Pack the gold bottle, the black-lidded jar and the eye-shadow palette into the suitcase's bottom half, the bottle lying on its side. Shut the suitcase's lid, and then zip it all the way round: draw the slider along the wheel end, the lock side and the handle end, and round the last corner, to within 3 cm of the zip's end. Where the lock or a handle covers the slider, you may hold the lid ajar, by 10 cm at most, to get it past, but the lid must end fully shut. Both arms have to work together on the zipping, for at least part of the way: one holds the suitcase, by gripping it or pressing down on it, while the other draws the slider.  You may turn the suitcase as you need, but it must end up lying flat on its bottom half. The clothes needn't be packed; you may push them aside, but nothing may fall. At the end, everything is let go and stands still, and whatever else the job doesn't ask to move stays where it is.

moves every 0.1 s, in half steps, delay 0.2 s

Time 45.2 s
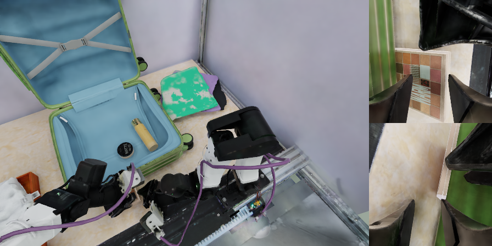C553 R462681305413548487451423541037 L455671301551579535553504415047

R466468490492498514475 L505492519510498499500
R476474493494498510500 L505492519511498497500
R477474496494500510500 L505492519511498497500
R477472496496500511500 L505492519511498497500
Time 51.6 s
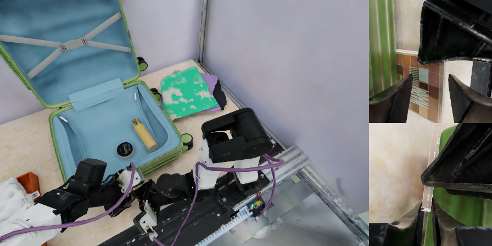C553 R456676305409540489459419541011 L455671302550579536553504415047

R495506488494496494490 L505494516508498498500
R495506488494496494490 L505494516508498498500
R495506488494496494490 L505494516508498498500
R495506488494496494490 L505494516508498498500
R495506488494496494490 L505494516508498498500
R495506488494496494490 L505494516508498498500
R495506488494496494490 L505494516508498498500
R495506488494496494490 L505494516508498498500
R495506488494496494490 L505494516508498498500
R494506490494496494490 L505494516508498498500
R495506488494496494490 L505494516508498498500
R495506488494496494490 L505494516508498498500
R495506488494496494490 L505494516508498498500
R495506488494496494490 L503488502505498498500
R495506488494496494490 L500482488503500499500
R495506488494496494490 L483454465
R495508488494496494490 L467426445500500500500
R509498484495494493491 L446390437500498500500
R521486484497494494491 L435374428493496496500
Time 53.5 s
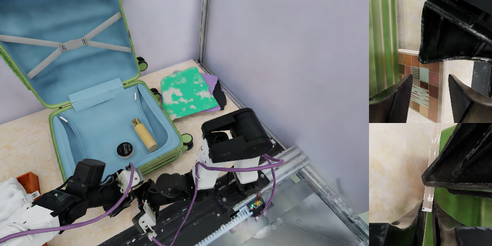C553 R455675304409539489460419542011 L454668302549578539554509416047

R535446483498496492491 L445400459485490494500
R544410484497496494491 L459436491483484490500
R546366492 L478462531485478487500
R542342503 L483468562492474482500
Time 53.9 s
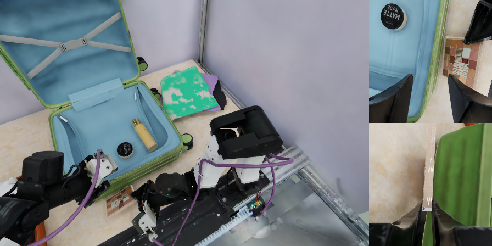C553 R457672302410541486457420542010 L439644308539570560563527427047

R511338518506506497492 L479464585500468479500
R485342531513506494492 L475446601513464477500
R442382557525508489492 L468436608521462475500
R410416582535508488492 L463436610524462474500
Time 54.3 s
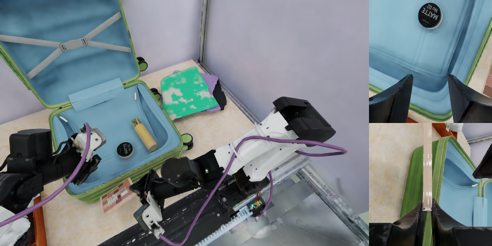C553 R460645300409537482459420543010 L430637322527567569574531441047

R387452610539506488492 L452440609526462471500
R376468616543502490492 L448442608528464470500
R377476623541496496492 L441446607533464470500
R376472625540494502492 L439448611536466470500
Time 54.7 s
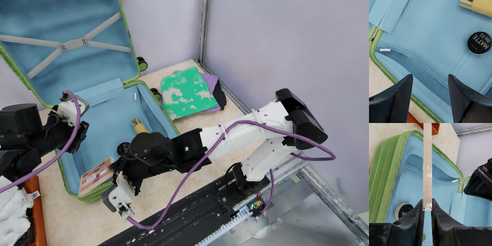C553 R446632312411545492455418536010 L417626342510552585586538467047

R380482630537492507492 L433450609541466468500
R384494632537490507492 L426450610546466468500
R395510636536490509492 L417454605550466469500
R400518639536490509492 L413452605552466470500
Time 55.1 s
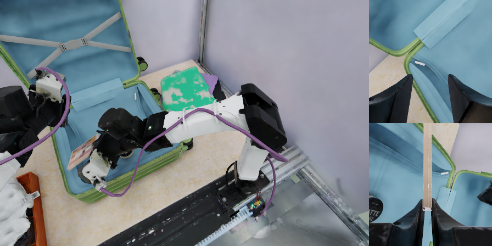C553 R429635332415552500449417524010 L400618360490534594593537497047

R416526641534490513492 L402454592559466469500
R423526640535492515492 L394456582563468469500
R435528615531492518492 L395462560566472473500
R442528589528492520492 L398464546568476474500
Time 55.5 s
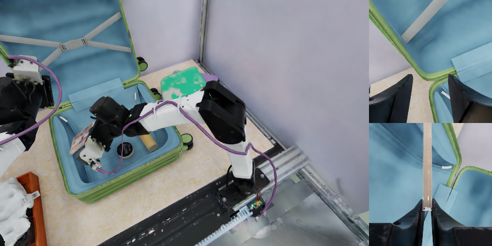C553 R417648353418557504444418514010 L379613375467510594591528530047

R451524555522492522492 L434468531556488479504
R453516531519492523492 L466470524547498483500
R456510521517494523492 L506476522530510487500
R460512521515496522492 L530482524518516489500
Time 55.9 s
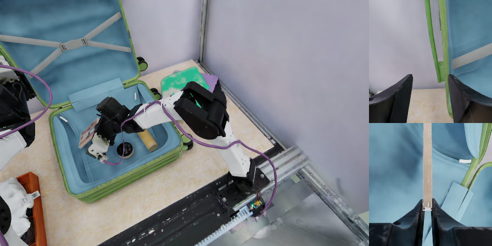C553 R412662365419558506442419508010 L357610379446487583583511555048

R466512520511498520492 L541496525506520490500
R474522517509498517492 L544510527499522490500
R485516514507500511520 L545522530494524490500
R493512512506500506520 L545528530493524489500
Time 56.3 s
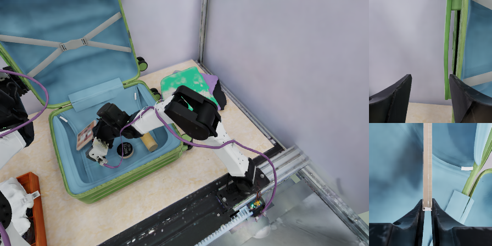C553 R407667366415553506447415503010 L353604378442476578580503560050

R499508511505502503518 L541528528492524491500
R498496512504502505500 L536528525491520492500
R498492512506502506500 L532524521489516496500
R498492512506502506500 L525518517492512498500
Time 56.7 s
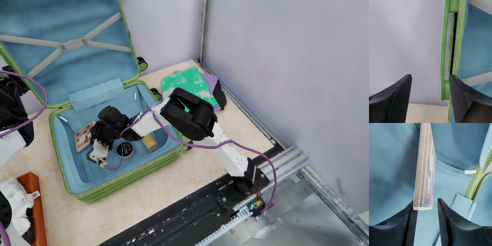C553 R406670367415552506449414503028 L355605379444477580582500557050

R498492512506502506500 L517512510494508499500
R499494511504502505514 L507504504
R501498510503502502514
R502502508503502499511 L495496497
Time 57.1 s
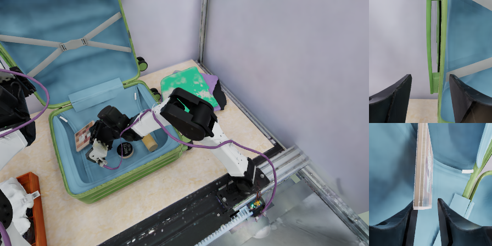C553 R406669367414550507450413502030 L359608382449481584586500552050

R504504505 L495494497
R503506502 L495494497
R504506500 L495494497
R504506500 L495494497
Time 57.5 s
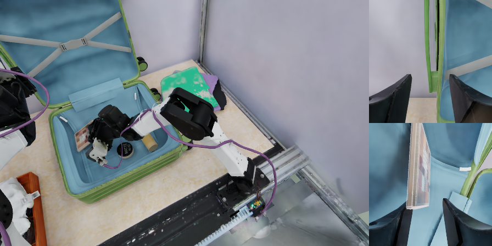C553 R406668368413549507451413501042 L359608382450482585586500551050

R503506499498500499514 L495496497
R503504499498500499514 L495496497
R501502498498500499510 L495496497
L495498497
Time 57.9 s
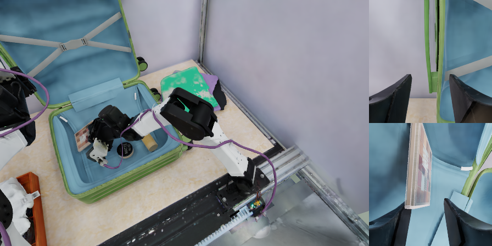C553 R406669368413549508451413501050 L359608382450482585586500551050

L497496498
L497496498
L497496498
R514496499 L497498498
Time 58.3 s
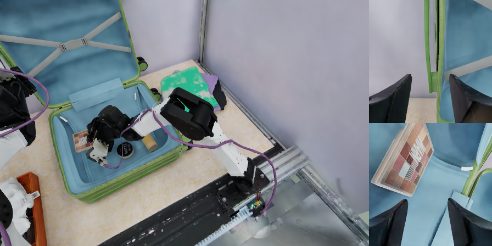C553 R406669368413549508451413501056 L359608382450482585586500551050

R527492497
R549476495497500498500
R560444495496500500500
R550368496477506496500
R544326495458510485500
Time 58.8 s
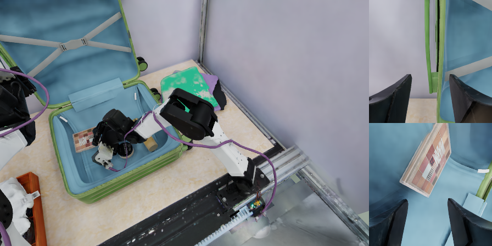C553 R411675367416554507446416502055 L359607382450482584586500551050

R542304478434518474500
R552302461420522463500
R592372412409528453500
R628450368403532440500
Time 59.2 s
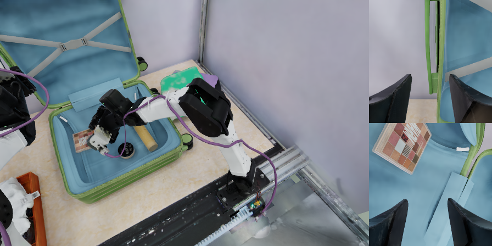C553 R415652370419558505444420518055 L359607382450481584586500551050

R661526338405536432500
R660542324413536434500
R660532328426540444500
R662520341435542449500
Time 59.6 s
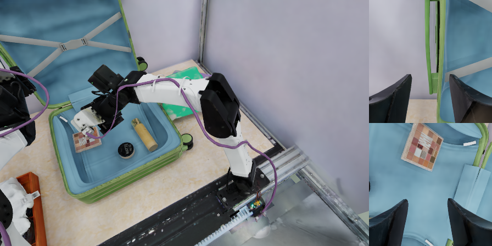C553 R427642358433573492435446554055 L359607382450481584586500551050

R654510362444544452496
R643502379451544456500
R612500407463536463500
R591500430473528471500
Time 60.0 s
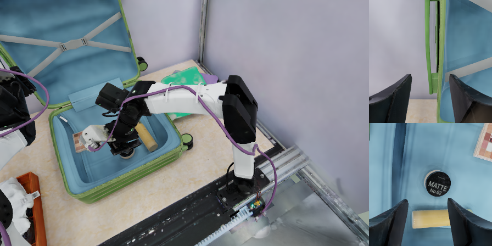C553 R448648336450584480438481576054 L359607382450481584586500551050

R560494456481520480500
R541490473488512489500
R527486481492506493500
R523484483496502495500
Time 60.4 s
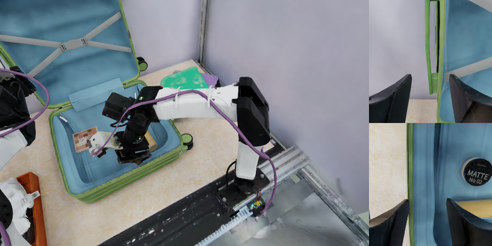C553 R459650328458587476448498585052 L359607382450481584586500551050

R522484485
R521482484
R517484487
R511486488
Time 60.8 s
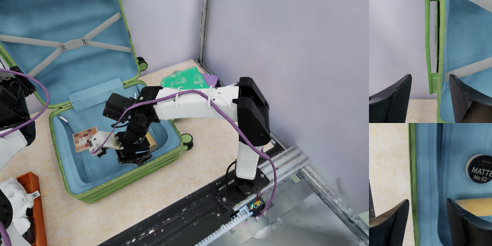C553 R460650327459588476450500586052 L359607382450481584586500551050

R506494494
hold
hold
R496500500
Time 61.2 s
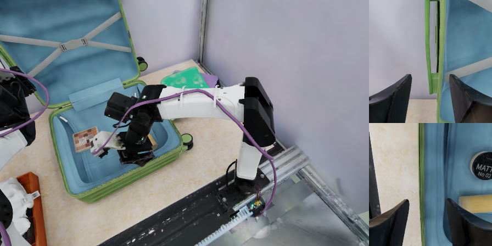C553 R462648325459588475450501586052 L359607382450481584586500551050

R496500500
R496500500
R496500500
R496500500
hold
R496500500
R496500500
R490510494 L497496514
R484520488 L492492530
R472542477 L483486550
R460562468 L475486560
R461578471 L474494554
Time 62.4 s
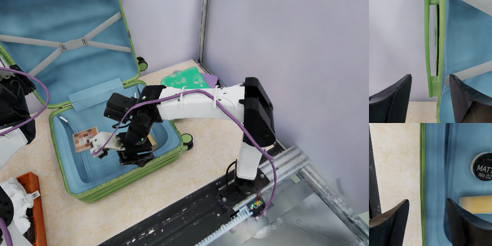C553 R461648324459588475449501586052 L358606384450480584586500551050

R463582479 L476502546494500499500
R468568491503506499500 L484508528492500498500
R471556498503506502500 L491510516494500499500
R480540503505506503500 L495510504494500499500
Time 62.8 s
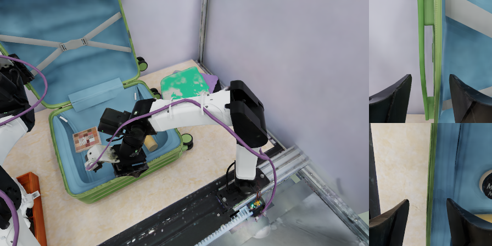C553 R457656319460587472447503585052 L355603393450478584586499551050

R487530506504504500500 L497504501
R495524509505504498460 L497504501497500498460
R497522510505504498460 L497504501497500498460
R500522509504504498460 L497502501497500498461
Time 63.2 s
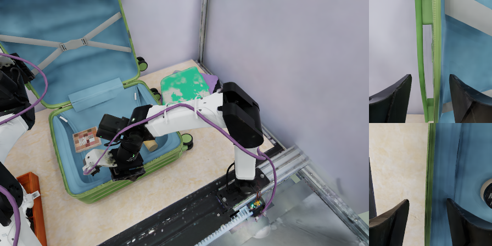C553 R454660318458587472448502586047 L354604394450479584586500551045

R501522507504504498486 L489502496498496499488
R504522505503502495492 L485502494498494499493
R504520505503502495492 L487502495498494499493
R504520505503502495492 L487502495498494499494
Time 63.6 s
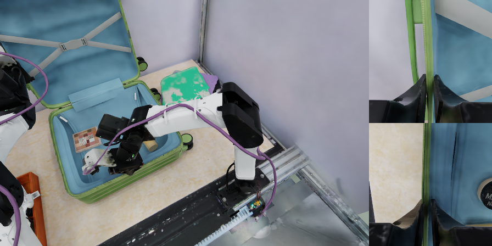C553 R453660318457587474449501586010 L356604395452480585587500549008

R504520505 L487502495
R504520505 L487500495
R504520505 L487500495
R505520503 L487502495
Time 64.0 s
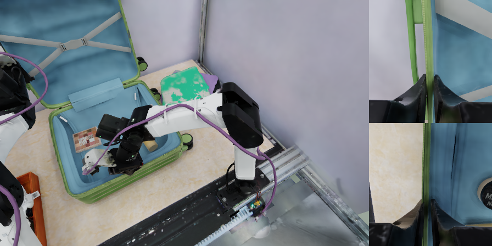C553 R453660318457587474449501586010 L356604395452481586587499549008

R504520505 L487502495
R505520503 L487500495
R505520503 L487502495
R505520503 L487500495
R505520503 L487500495
R504520505 L487502495
R505520503 L487500495
R504520505 L487500495
R504520505 L487500495
R501520494 L492500486501496503494
R496520482500504496492 L497498480502498504494
R492520473500506496492 L503496470504500505494
R488518461500506496492 L511496460508500507494
R483518449496506495493 L518494448508502507494
R478516437492506498493 L522494441508502507494
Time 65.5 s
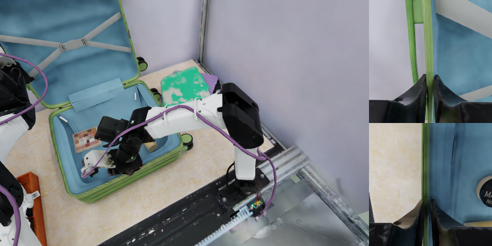C553 R453660318457588478451498587009 L356604394453479586588499548008

R473516427488508498493 L527496437506504506494
R468516422485508498493 L534496436508506507494
R466516418485510498493 L542498434508510507494
R462516416484512500493 L551500435509512508494
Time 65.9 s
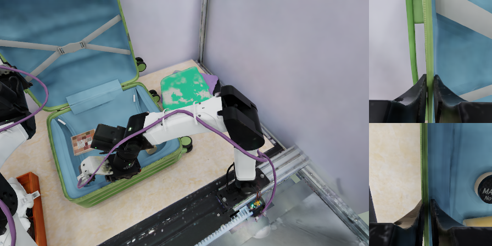C553 R452660314458589483453495588009 L357603387454473584588499548007

R461514416484512500493 L554502434509514508494
R458514416483514502493 L555506435509514508494
R456514415483514502493 L559510437509516508494
R456514415482514504493 L559514437508518507494
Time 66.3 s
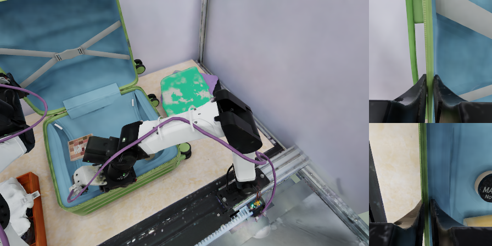C553 R450660307458590485455494589009 L359603377456466583588499547008

R454514414482514504493 L560518440509518505494
R454514414482514504493 L557522440507518504494
R454514414482512504493 L555524444507518504494
R456514415481510505493 L553528447505518503494
